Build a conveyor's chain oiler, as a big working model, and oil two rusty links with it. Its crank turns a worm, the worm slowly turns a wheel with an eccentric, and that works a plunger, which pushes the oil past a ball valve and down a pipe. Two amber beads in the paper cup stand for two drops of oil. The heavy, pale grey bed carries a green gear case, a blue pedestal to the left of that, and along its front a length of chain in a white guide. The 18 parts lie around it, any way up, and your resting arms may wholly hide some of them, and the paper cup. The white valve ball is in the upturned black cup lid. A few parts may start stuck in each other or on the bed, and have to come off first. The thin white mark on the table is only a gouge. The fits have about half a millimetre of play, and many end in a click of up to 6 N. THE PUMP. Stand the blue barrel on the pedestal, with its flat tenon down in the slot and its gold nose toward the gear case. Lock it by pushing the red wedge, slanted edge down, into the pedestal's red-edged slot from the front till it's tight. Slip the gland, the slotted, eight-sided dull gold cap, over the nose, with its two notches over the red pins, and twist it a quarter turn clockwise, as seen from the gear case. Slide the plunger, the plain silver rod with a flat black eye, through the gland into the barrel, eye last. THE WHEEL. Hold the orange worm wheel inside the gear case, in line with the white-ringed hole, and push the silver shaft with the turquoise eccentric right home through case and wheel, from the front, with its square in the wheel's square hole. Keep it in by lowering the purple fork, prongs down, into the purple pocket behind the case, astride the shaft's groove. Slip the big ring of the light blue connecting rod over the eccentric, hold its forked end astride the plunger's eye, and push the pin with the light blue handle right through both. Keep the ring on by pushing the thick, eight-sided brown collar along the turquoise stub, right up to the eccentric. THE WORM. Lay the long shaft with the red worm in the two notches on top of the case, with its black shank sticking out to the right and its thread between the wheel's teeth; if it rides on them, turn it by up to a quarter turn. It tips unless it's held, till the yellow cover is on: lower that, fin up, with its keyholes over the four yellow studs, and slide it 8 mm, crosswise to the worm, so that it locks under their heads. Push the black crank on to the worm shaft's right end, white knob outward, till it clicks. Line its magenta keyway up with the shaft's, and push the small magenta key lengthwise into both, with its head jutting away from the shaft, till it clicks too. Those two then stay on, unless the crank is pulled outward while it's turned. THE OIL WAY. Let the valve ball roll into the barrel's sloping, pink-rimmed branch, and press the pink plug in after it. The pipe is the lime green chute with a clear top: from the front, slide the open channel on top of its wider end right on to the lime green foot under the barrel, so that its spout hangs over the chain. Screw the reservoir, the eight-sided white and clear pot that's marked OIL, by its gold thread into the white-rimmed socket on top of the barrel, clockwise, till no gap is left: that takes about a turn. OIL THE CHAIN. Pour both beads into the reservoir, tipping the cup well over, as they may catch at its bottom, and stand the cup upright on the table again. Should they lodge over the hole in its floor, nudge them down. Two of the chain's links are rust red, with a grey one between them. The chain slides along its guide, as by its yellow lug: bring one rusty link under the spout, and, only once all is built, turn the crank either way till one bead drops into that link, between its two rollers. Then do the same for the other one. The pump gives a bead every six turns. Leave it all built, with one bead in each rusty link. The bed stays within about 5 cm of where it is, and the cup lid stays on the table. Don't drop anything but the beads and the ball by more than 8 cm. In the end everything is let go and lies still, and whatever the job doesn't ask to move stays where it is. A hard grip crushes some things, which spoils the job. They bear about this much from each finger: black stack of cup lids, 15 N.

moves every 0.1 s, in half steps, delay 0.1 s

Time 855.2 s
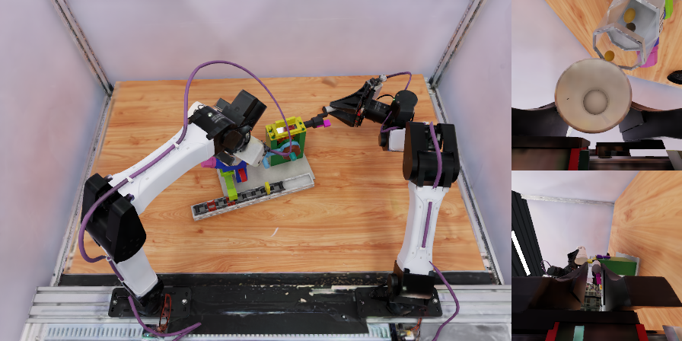C559 R548702422411496545499600506025 L466680392479572566448549430075

L493502501503500511500
L494504499501500510500
L497504498501500507500
hold
hold
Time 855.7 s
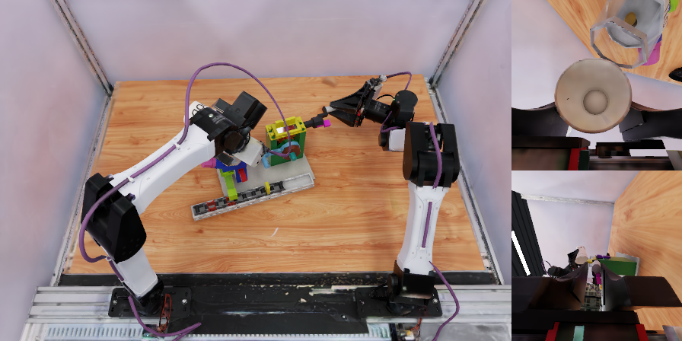C559 R548702422411496545499600506025 L466680392477570567448549430075

hold
hold
hold
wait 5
L495500502492502486500
L489500503483502472500
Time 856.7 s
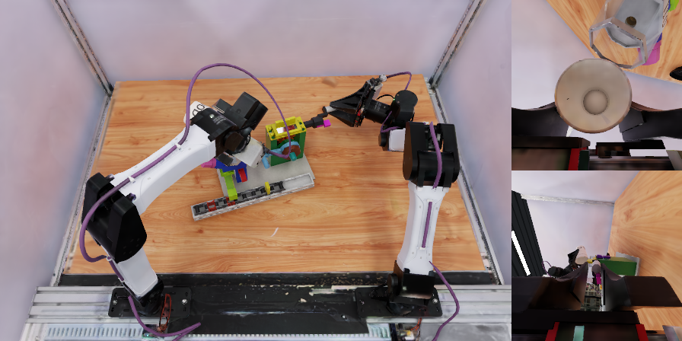C559 R548702422411496545499600506025 L466681392476570567447548430075

L485502506475502458500
L483498506473502450500
L490490506473502446500
L499490502473504441500
L505492496472506440500
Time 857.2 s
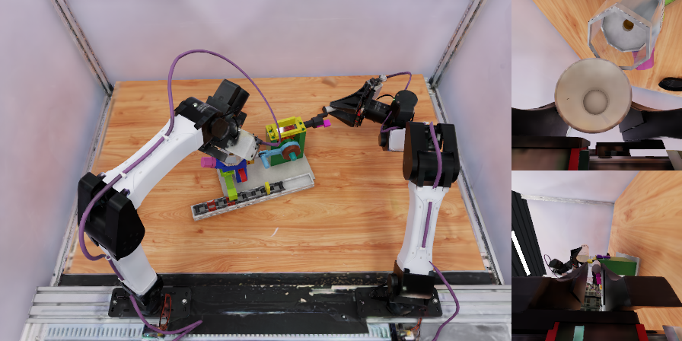C559 R548702422411496545499600506025 L462684394490582556457547423075

L507494495473506439500
L511496493471506438500
L516496493473506439500
L521490491479506451500
L524494490479506451500
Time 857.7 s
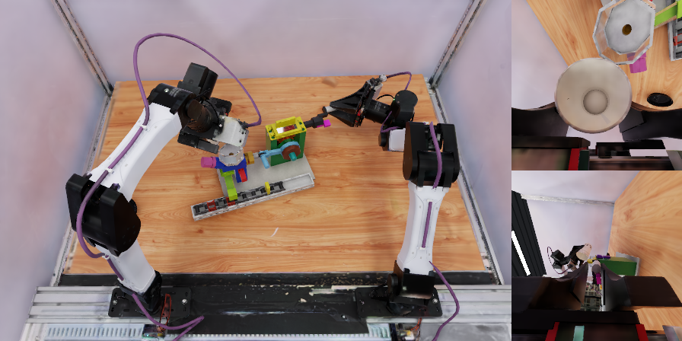C559 R548702422411496545499600506025 L459687395514589543471545416075

L524498490476506450500
L523498492471504442500
L519496495470504439500
L523488492477504451500
L528482486487506463500
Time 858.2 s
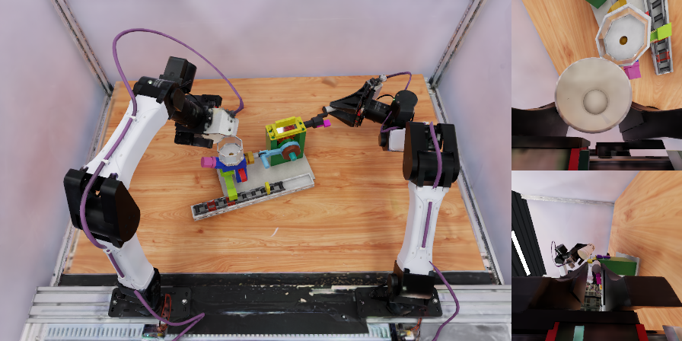C559 R548702422411496545499600506025 L459691395536589530482538409075

L528474486494506474500
L525470489497504480500
L518470492498504483500
L516472493499502486500
L513474493500502488500
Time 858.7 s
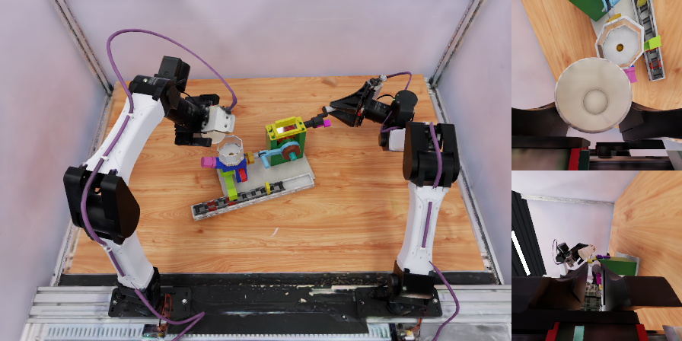C559 R548702422411496545499600506025 L461691394544586526483536408075

L510482494499502490500
L506488494498500495500
L502492497
L498496499
L497496501
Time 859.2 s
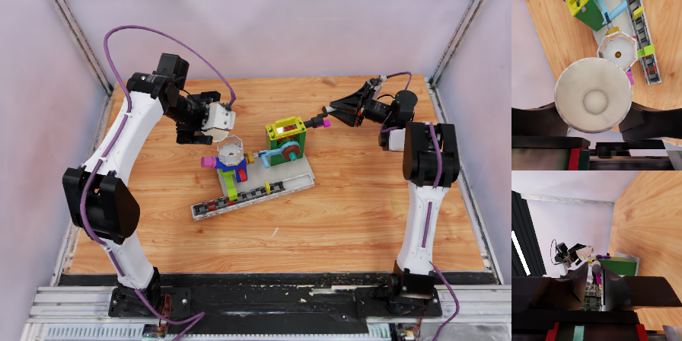C559 R548702422411496545499600506025 L463688393548584524484536408075

L496496502
L496498502
L496498502
L496498502
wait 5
L474494517503488499500
L450488536504474498500
L444488542504472498500
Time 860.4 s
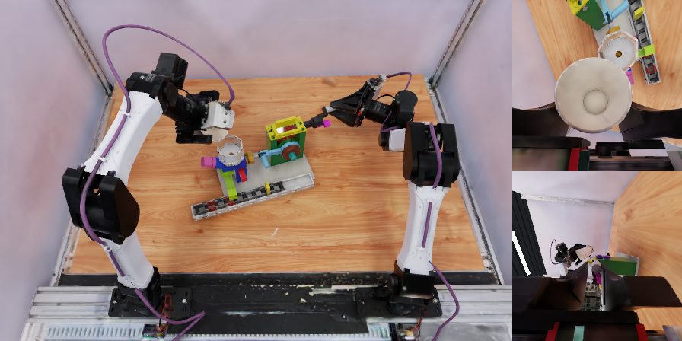C559 R548702422411496545499600506025 L460687395548584526488536407075

L437498550506462494500
L440516553506458494500
L435532555505450491500
L428544554504446489500
L428550547505444487500
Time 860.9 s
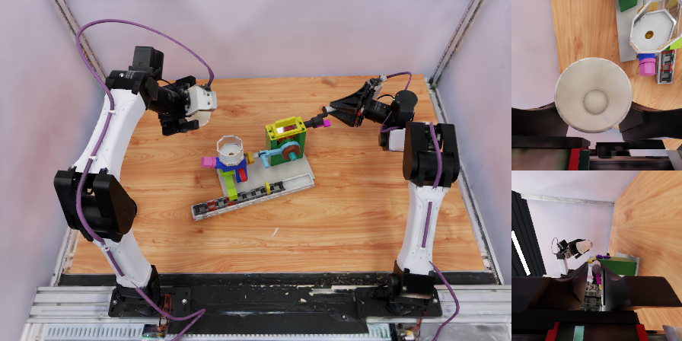C559 R548702422411496545499600506025 L449686402544581540511539409075

L429542545510444487500
L430534543512444486500
L431528541515444486500
L430526539519442483500
L429530531519442483500
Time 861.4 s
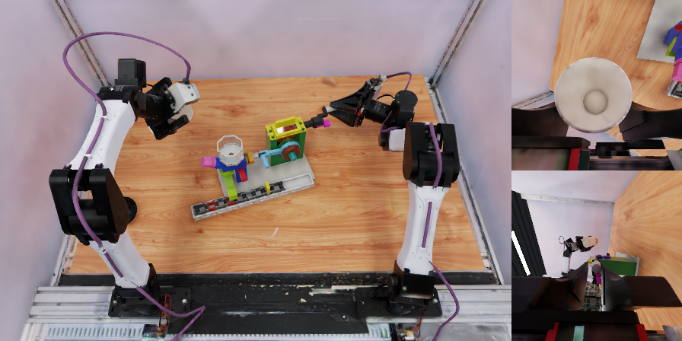C559 R548702422411496545499600506025 L435694408534577554544537418075

L430528527520444481500
L430524527522444481500
L431522525525444480500
L432522519525444480500
L432520514526446478500
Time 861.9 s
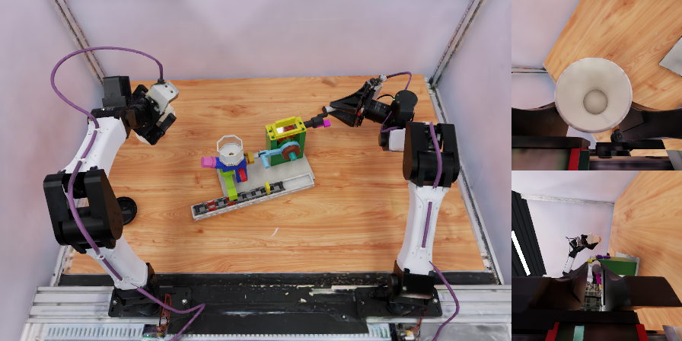C559 R548702422411496545499600506025 L422702410522570568572535441075

L431518512528446479500
L431516509529448477500
L433516506531448478500
L436514500532448477500
L436514496533448478500
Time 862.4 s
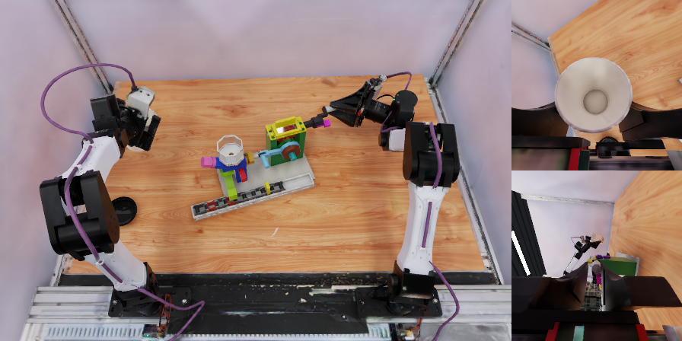C559 R548702422411496545499600506025 L409708409508561579591528470075

L438512492536450477500
L437510490539450476500
L438512483541452477500
L440512480541452477500
L449516480541458480500
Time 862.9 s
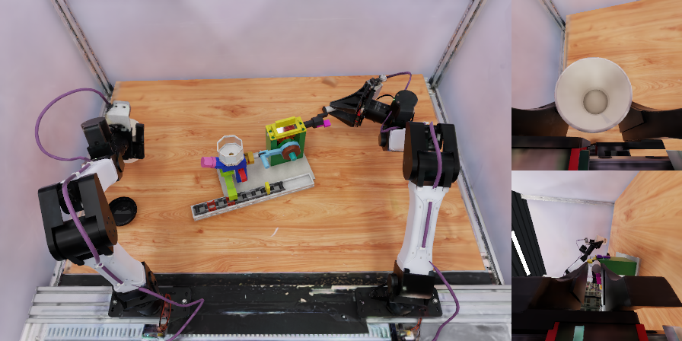C559 R548702422411496545499600506025 L399716404492550586599514501075

L459518484537464484500
L467520489534470489500
L475524491526478491500
L482528495519484495500
L487528495513488498500
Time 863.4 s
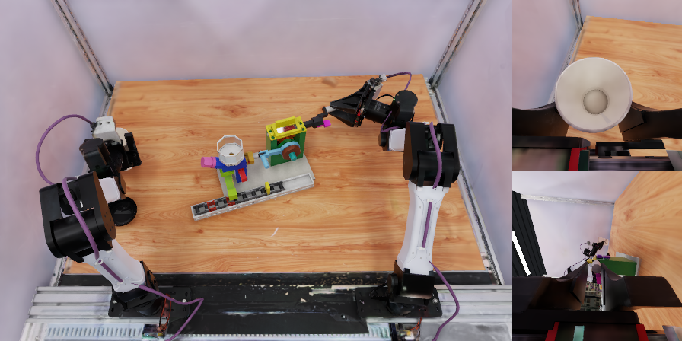C559 R548702422411496545499600506025 L393720400481538590598502520075

L490518497511492501500
L494524494505494503500
L495526493505496503500
L496532491502496504500
L497536489
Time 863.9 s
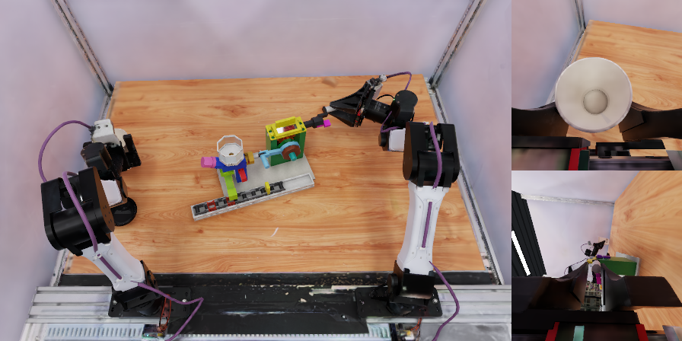C559 R548702422411496545499600506025 L392721401479534592598500522075

L497534489
L497528489
L497530489
L498528487
L498524487
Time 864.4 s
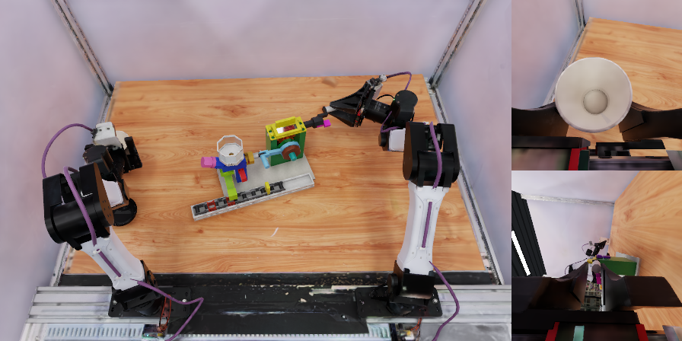C559 R548702422411496545499600506025 L392724402479534592598500522075

L499520486
L499518486
L499520486
L499520486
L499518490
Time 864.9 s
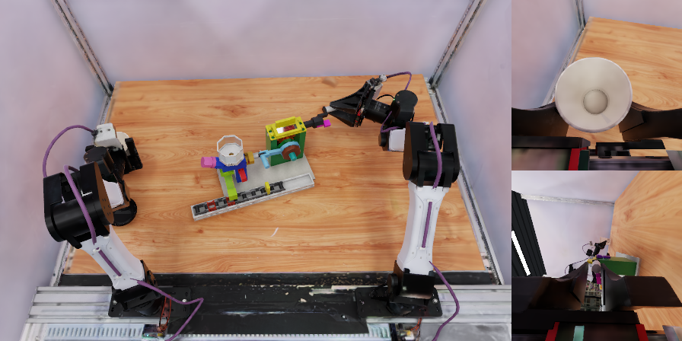C559 R548702422411496545499600506025 L392725401479534592597500522075

L498510495
hold
hold
hold
hold
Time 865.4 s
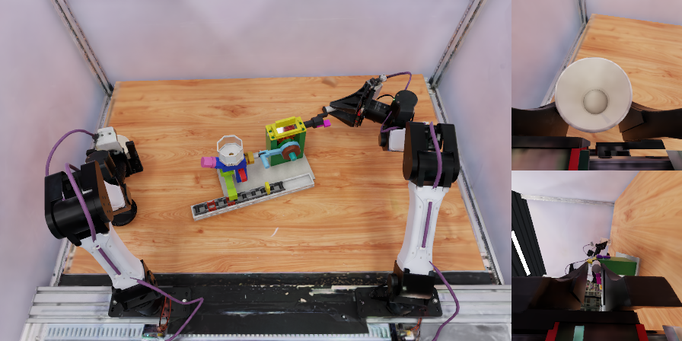C559 R548702422411496545499600506025 L391727400477533591597501524075

hold
hold
L503502499498500499514
L503502499500500500511
L503502499500500500509
hold
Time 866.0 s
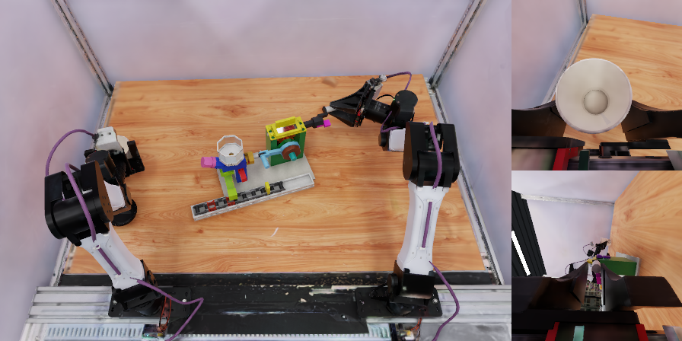C559 R548702422411496545499600506025 L391727400477533591597501524085

hold
hold
L504496489
L508492477
L510486466
L509470468
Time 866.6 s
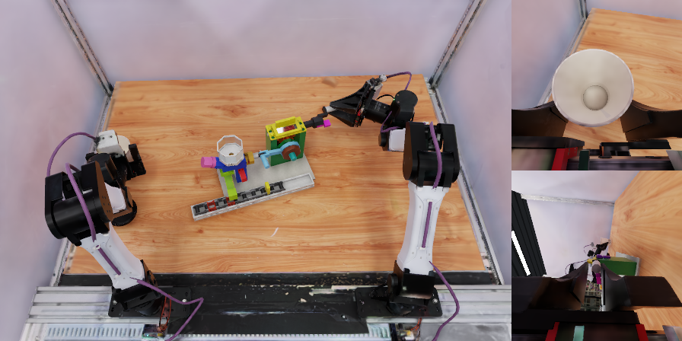C559 R548702422411496545499600506025 L392730397477536590597501524085

L507448463507502504500
L513444452505502503500
L517448438
L518454432
L539440439490502497500
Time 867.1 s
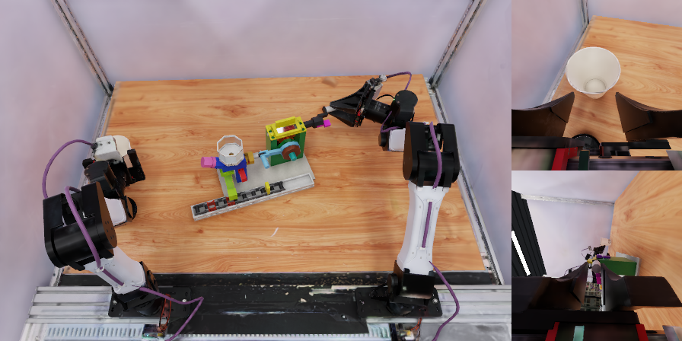C559 R548702422411496545499600506025 L395721389476531592597501525085

L562428448483504490500
L582434461477504487500
L589450472474502485500
L584472476470496483500
L553500475471492486500
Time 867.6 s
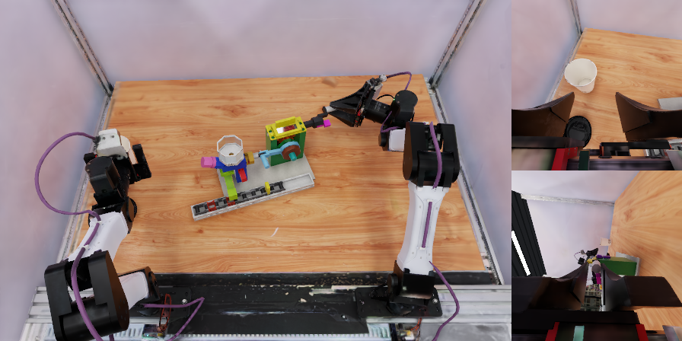C559 R548702422411496545499600506025 L407705382481533593598500520085

L548492472476488489460
L550474473482488492460
L568454477486490492460
L554450485492492493485
L545454477491488495489
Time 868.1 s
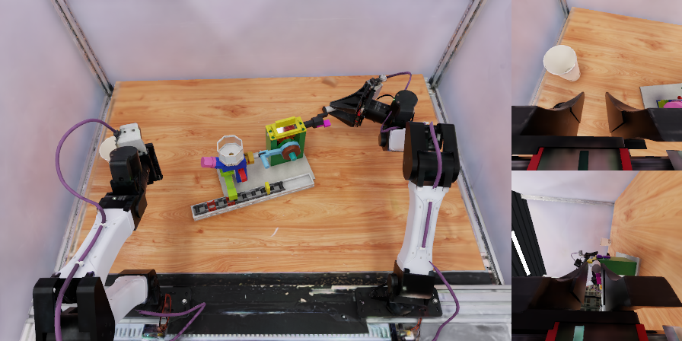C559 R548702422411496545499600506025 L423702379484545588598498519035

L544464470489486496500
L564456465489488496500
L550458473493490496500
L543460469493486496500
L543464465491484495500
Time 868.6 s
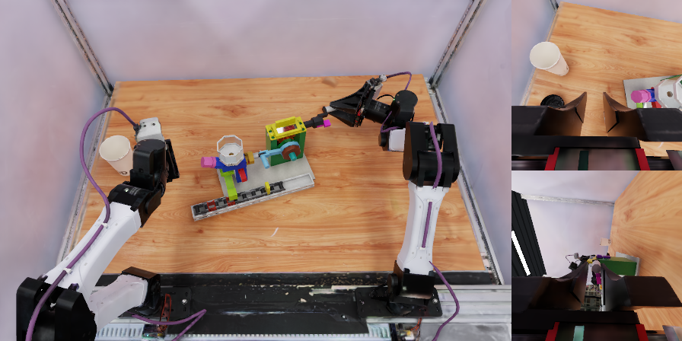C559 R548702422411496545499600506025 L435698376484550585598498520033

L561462461489486496500
L549468470490488497500
L540478470489484499500
L542486466488484500500
L559480464488486500500
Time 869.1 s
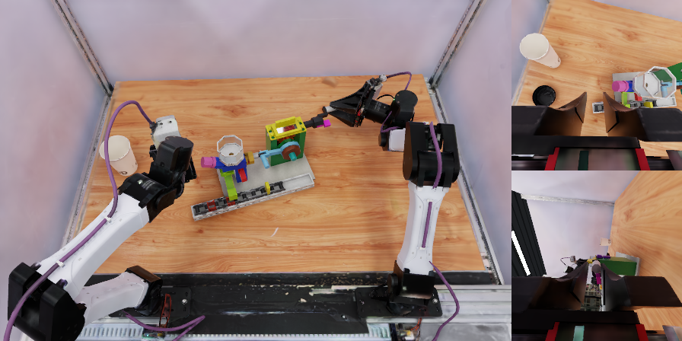C559 R548702422411496545499600506025 L447694371484555582598496522033

L546478471493488501500
L540482474493484501500
L541486473495484502500
L561486470494486503500
L546486475496490502500
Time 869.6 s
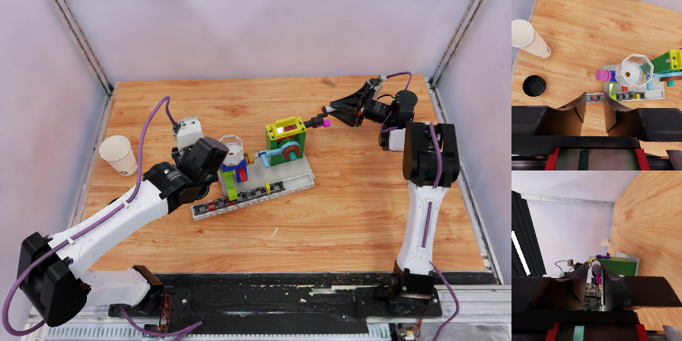C559 R548702422411496545499600506025 L461694367484560578597497523033

L541488477498486503500
L541488477502486505500
L559486476503488506500
L544488479503492506500
L537494484503490506500
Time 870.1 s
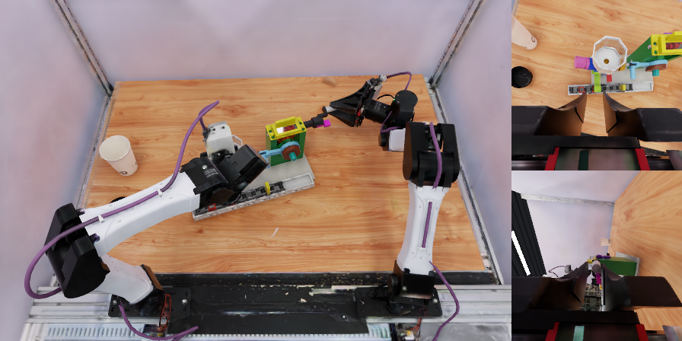C559 R548702422411496545499600506025 L477695363483562576597498523033

L537496487506488506500
L560498488506490506500
L546498487506494506500
L539506492504492505500
L533508498504492505500
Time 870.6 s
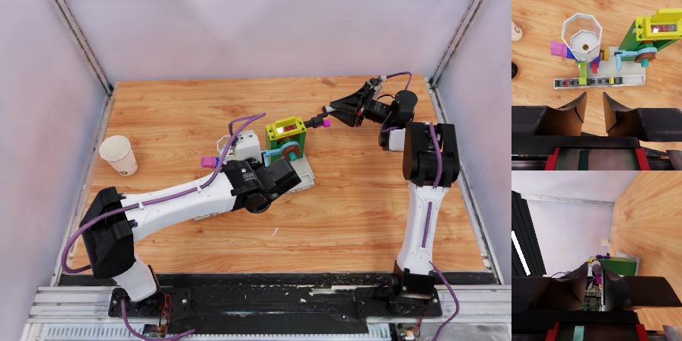C559 R548702422411496545499600506025 L489700360482563576597499524033

L552516502504492505500
L539512499506496506500
L533524503503496506500
L527528509505494503500
L536534518506494501500
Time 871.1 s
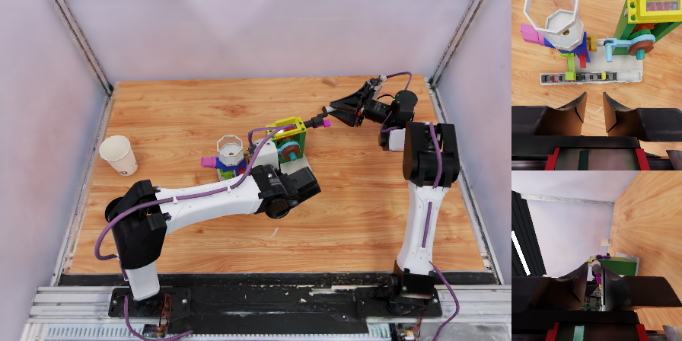C559 R548702422411496545499600506025 L498707360480564575597500526033

L532530516506496501500
L521522519506498501500
L512510523508498498500
L506508526507498499500
L498516524507498504500
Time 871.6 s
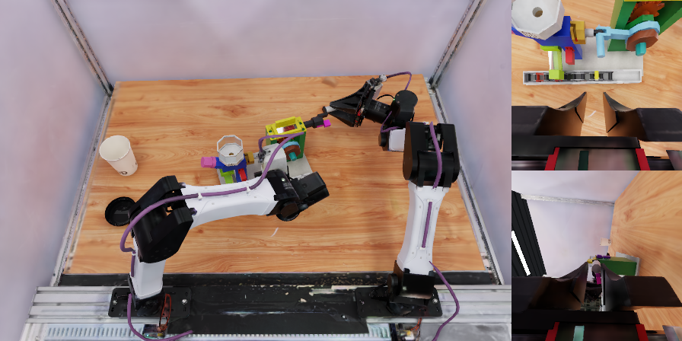C559 R548702422411496545499600506025 L504716362481564575596498527033

L488516516504498509500
L480516514503498511500
L477514512502498513500
L477514512502498513500
L477516512502498513500
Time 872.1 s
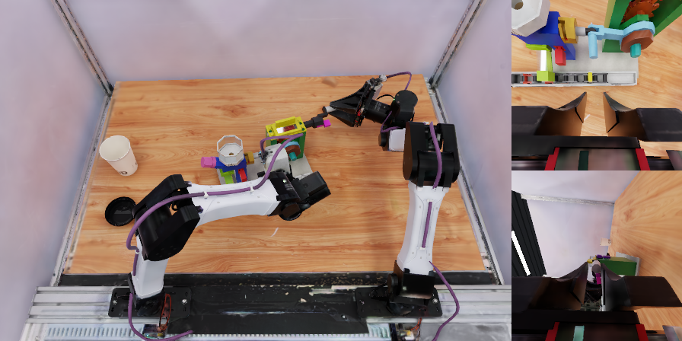C559 R548702422411496545499600506025 L507719364482563576596495527033

L475516511501498514500
L475516511501498514500
L476512510499498513500
L475508507500500512500
L475502504499500513500
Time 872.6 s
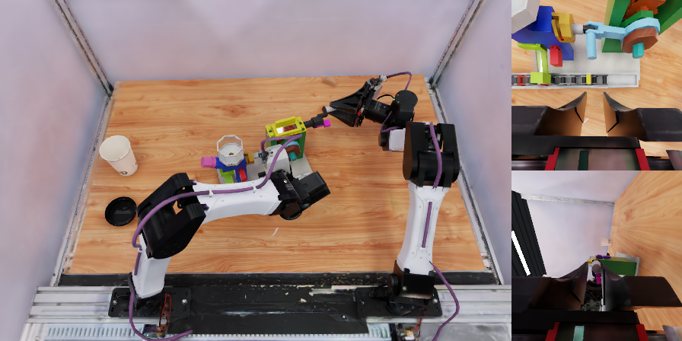C559 R548702422411496545499600506025 L507722366482563576596495527033

L474500501499500513500
L477496501500498512500
L477496501500498512500
L478496502500498512500
L479496500501498510500
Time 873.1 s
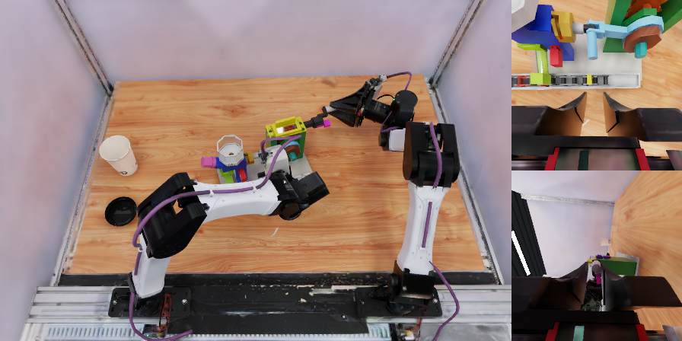C559 R548702422411496545499600506025 L506723366481563576596496527033

L484496500501500507500
L491496500
L496498500
hold
hold
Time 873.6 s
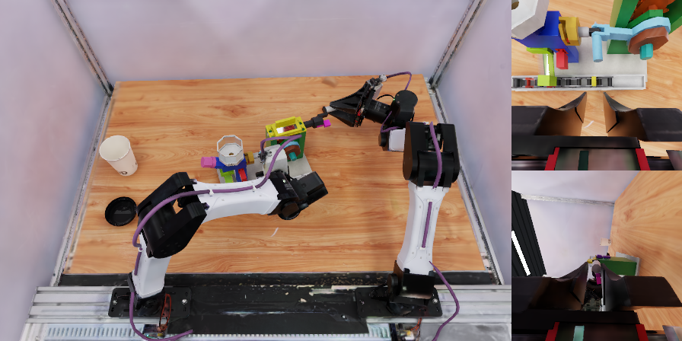C559 R548702422411496545499600506025 L504723366479562576596500527033

hold
L502496501
L502494501
L503494502
L501504510501500498493
L497514517501500498493
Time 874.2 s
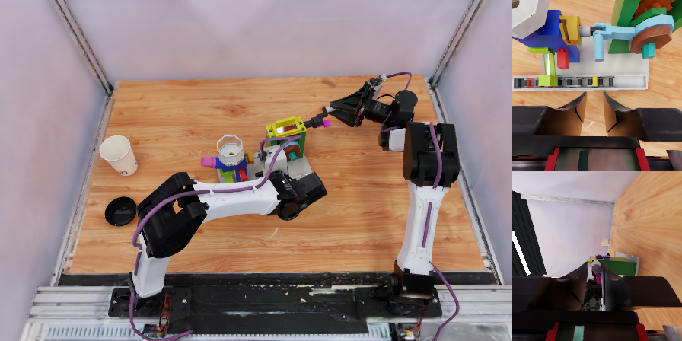C559 R548702422411496545499600506025 L503723366478562576596501527032

L495522525501500498495
L499526527
L505522524
L510522519
L510526515
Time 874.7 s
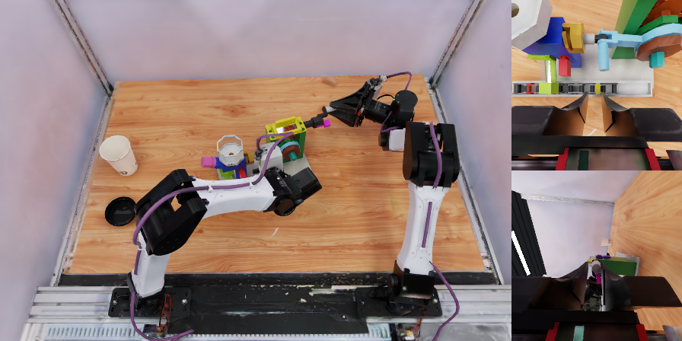C559 R548702422411496545499600506025 L501725370477561576596501528026

L509530512
L507532511
L507534513
L507536513
L508534509
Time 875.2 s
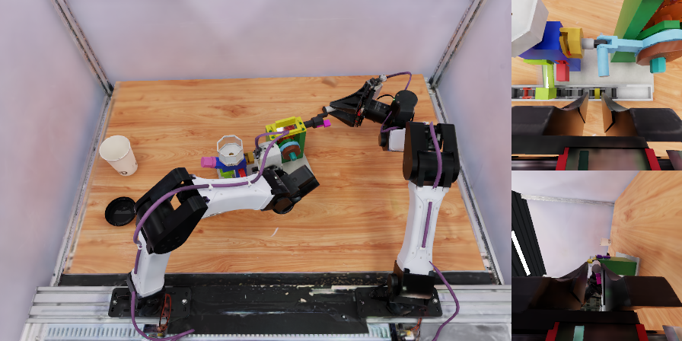C559 R548702422411496545499600506025 L500726373478560577596500528026

L510530503
L512526500
L511524497
L511524497
L511524497
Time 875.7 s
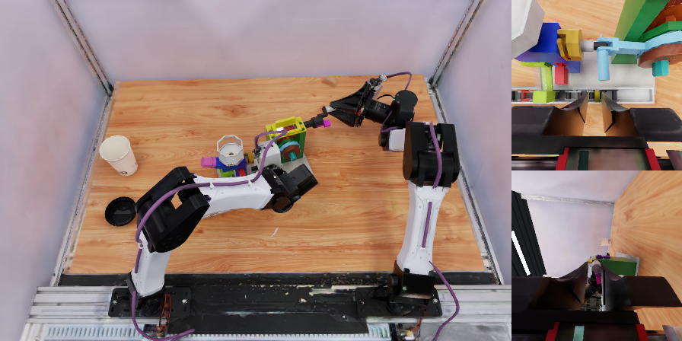C559 R548702422411496545499600506025 L500727374477560577596500528026

L511522497
L509516496
L506508497
L505500498
hold
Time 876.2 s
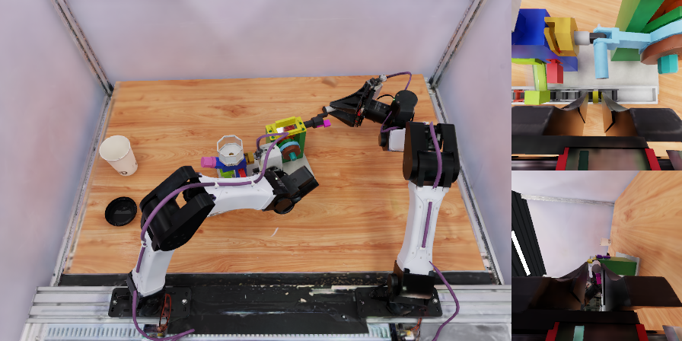C559 R548702422411496545499600506025 L501730374478561576596501528026

hold
hold
hold
L500498500502498501485
L500498500502498501485
